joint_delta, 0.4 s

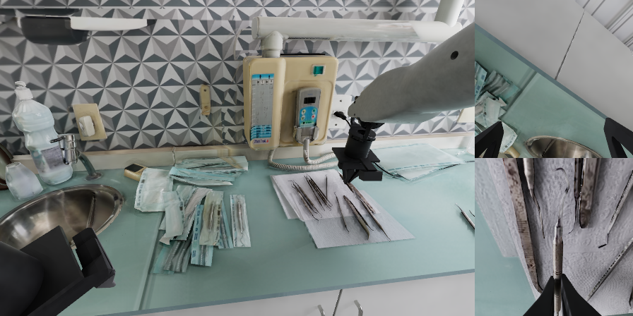R joints 44 -173 -4 76 4 52 4, 727 -251 31, 13 0 -99, 1 100 0, 6. L joints -18 92 49 -150 9 14 91, 306 251 125, 36 -5 -93, -62 73 -28, 89. Torso joints -520. Base. Camera 150 59 394, 89 1 -45, 0 -100 -1

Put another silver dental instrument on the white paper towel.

R505500500500501497500511
